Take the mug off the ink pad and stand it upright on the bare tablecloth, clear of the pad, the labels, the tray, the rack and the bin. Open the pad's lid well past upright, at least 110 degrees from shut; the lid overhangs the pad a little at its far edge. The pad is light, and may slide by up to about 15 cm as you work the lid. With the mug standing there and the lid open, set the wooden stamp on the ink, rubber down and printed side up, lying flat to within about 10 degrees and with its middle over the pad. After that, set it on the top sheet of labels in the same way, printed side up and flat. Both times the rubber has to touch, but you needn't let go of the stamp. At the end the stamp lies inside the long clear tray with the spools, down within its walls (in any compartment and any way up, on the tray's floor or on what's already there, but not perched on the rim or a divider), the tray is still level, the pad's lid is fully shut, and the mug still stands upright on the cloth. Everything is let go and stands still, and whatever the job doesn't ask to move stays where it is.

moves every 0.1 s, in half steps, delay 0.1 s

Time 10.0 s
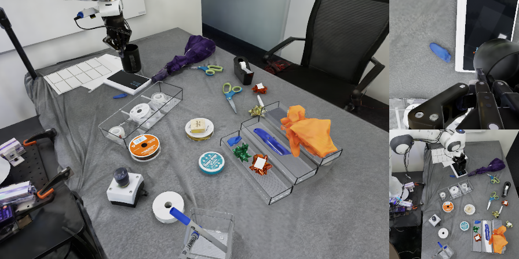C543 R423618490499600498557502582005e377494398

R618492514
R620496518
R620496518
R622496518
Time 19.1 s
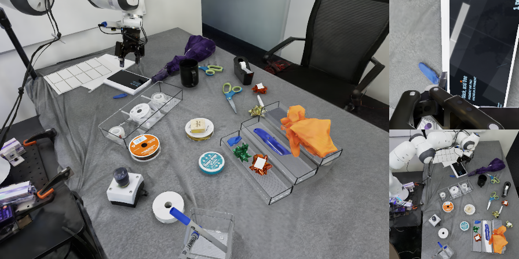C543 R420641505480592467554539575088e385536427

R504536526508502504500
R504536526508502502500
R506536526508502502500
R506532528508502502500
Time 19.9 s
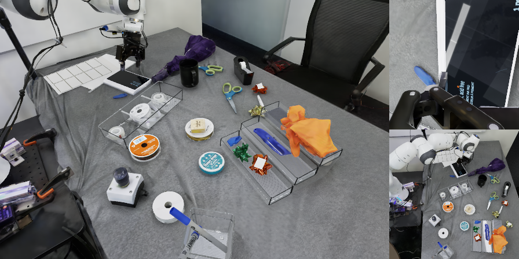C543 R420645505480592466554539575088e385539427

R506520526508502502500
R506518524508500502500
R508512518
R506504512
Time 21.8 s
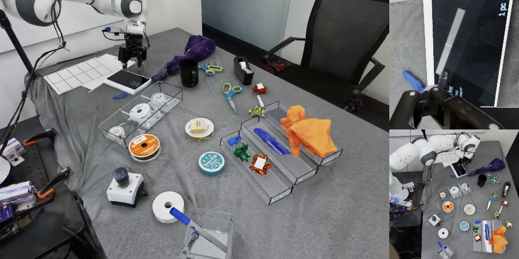C543 R421648509479593470554537576088e385543428

R498496498
R500496498
R498502496
R496508494498502500500
R496510494
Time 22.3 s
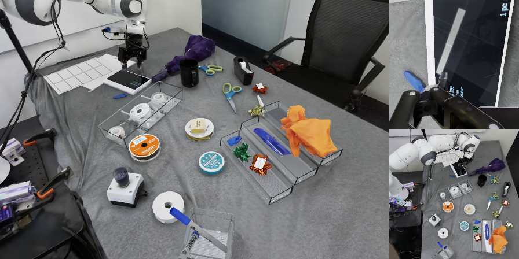C543 R420647509479593470553537576088e385543428

R498514494496502502500
R498518496
R498516498
R498522500
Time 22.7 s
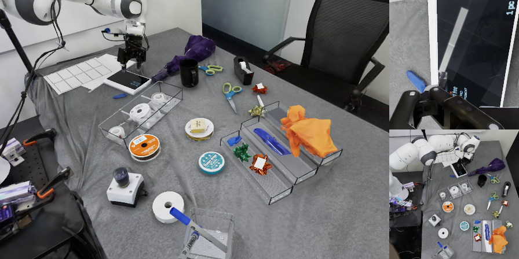C543 R420648507478592468553539575088e385543428

R496526500498502502500
R496526500
R496530500
R498530500498502502500
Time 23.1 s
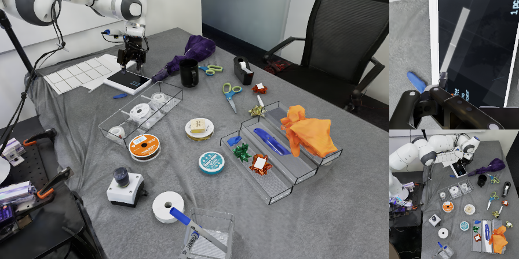C543 R419650506477592467553540575088e385543428

R498528502
R500528506
R502530508
R502532510
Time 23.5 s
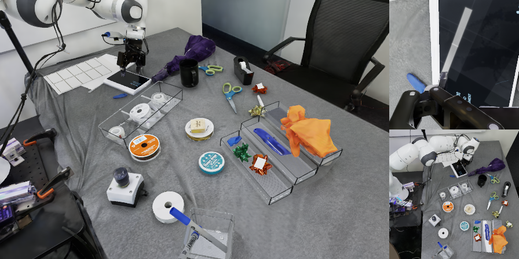C543 R419652505477591466553541574088e385544428

R504534512
R504528514
R506530516
R506536516
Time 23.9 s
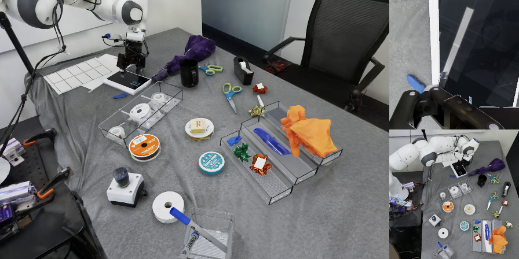C543 R418653504476591465553542574088e385545428

R506536516
R500500500500500500500
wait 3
R500502500
R498504498
R498504498500502502500
R496504496
R496502496498500502500
R496500494
R496498494
R496494494
R494490492496500502500
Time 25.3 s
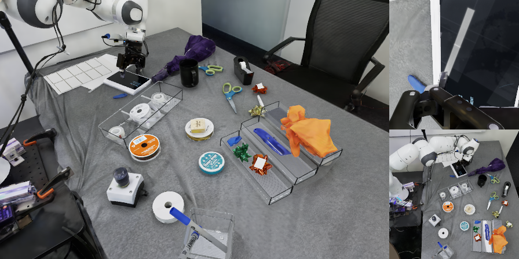C543 R418653504476591465553542574088e385544428

R494484492
R494480492496500504500
R494478494
R494476492496500504500
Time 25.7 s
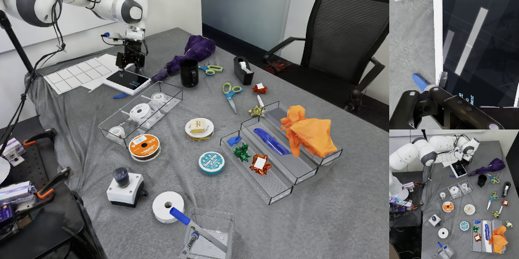C543 R417651503475590464552544573088e385544428

R494476492
R492474492496500504500
R492472490494500504500
R490470488494500504500
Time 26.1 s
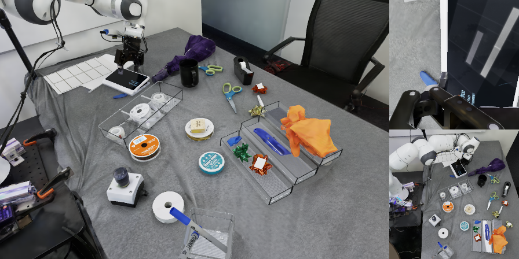C543 R417648502474589463552546572088e385542428

R490468488494500504500
R488466488494500506500
R488464486494500506500
R486464484492500506500
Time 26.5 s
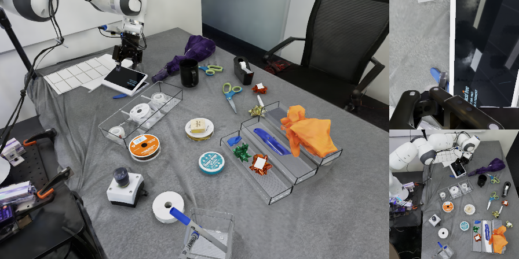C543 R416643500472587460551549571088e385540428

R486464484492500506500
R484464480492500506500
R482464480492500506500
R478466474494500504500
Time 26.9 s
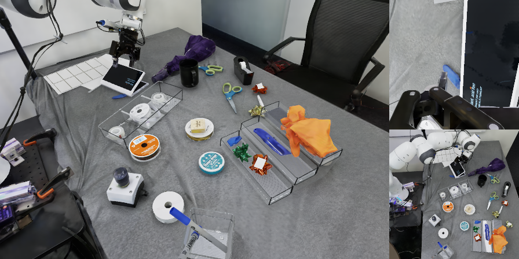C543 R414637498470585457549553569088e384537427

R476466470
R473470464500500500500
R471470460504502498500
R469478453512502492500
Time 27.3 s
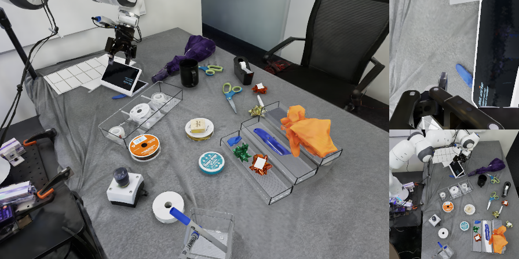C543 R411633494469584455548555568088e383531425

R463482447518502488500
R455486437522502484500
R447488429526502482500
R441490423526502480500
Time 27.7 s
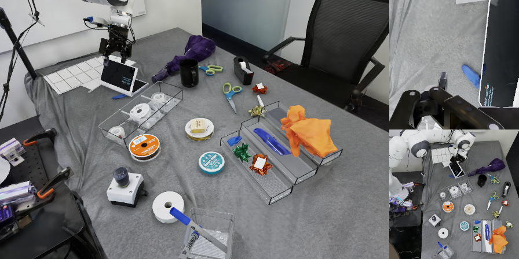C543 R408631489474589462551546573088e381515418

R439494421528502480500
R439498423528504478500
R443502429528504480500
R455500447522502484500
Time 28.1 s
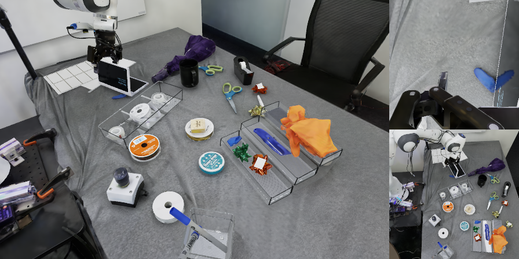C543 R401632479482595474554532578088e374499407

R461502459520502486500
R468504473520502486500
R472508482520502486500
R478504492516502488500
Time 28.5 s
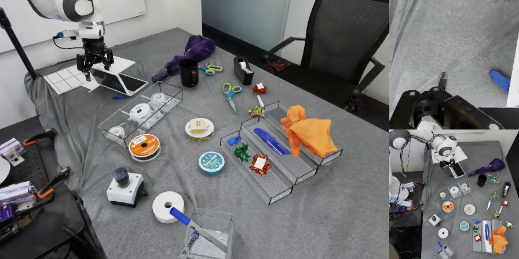C543 R396634470489598484556520580088e368491399

R480504496512502490500
R484502502512502492500
R486502506512500492500
R488504508512500492500
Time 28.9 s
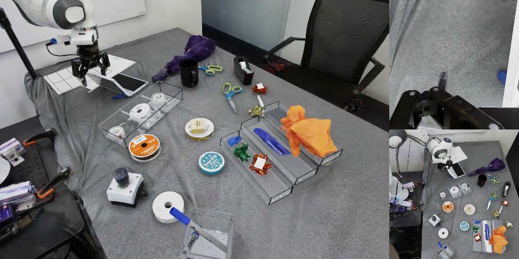C543 R394636467491599488558515580088e366488396

R488504508512500490500
R488502510510500492500
R490500514508500492500
R494496518506498494500
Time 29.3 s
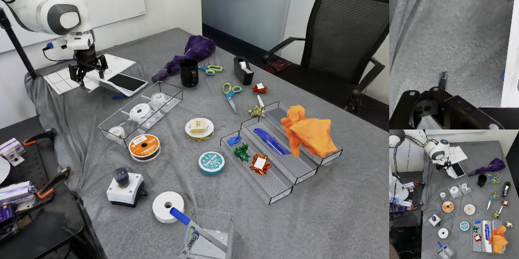C543 R392637465493599492558510580088e365487395

R496494522504498494500
R498492524504498494500
R498494524504498494500
R498494526504498496500
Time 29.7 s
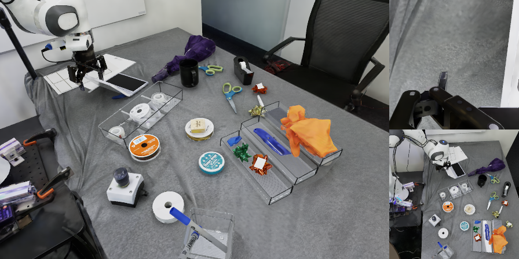C543 R392637464494600493559509580088e364487395

R498496522
R500496516
R504498510
R506498506
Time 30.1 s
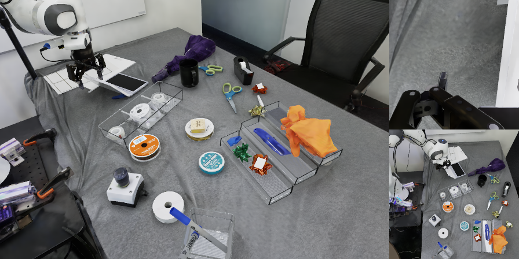C543 R391637466496600494558507581088e364487395

R506500504
R504502504
hold
hold
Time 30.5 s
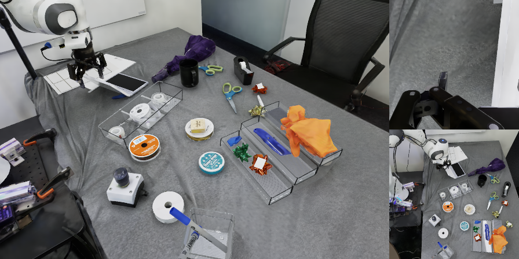C543 R392636467496600495558507581088e364487394

R498504500
R498504500
R500504500
R500504500
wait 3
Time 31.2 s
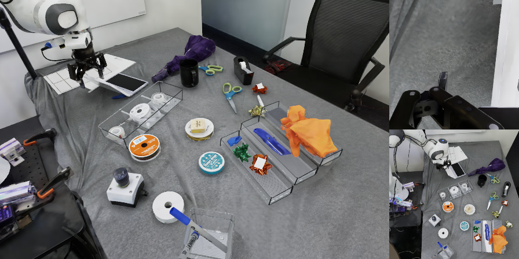C543 R392636467496600495558507581088e364487395

hold
hold
hold
hold
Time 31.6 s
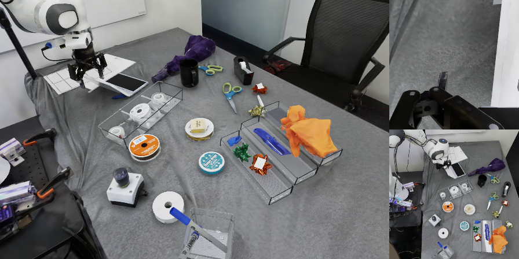C543 R392637467496600494558507581088e365487395

R500476500
R502452500
R504424502
R504400502
R516398490502496500500
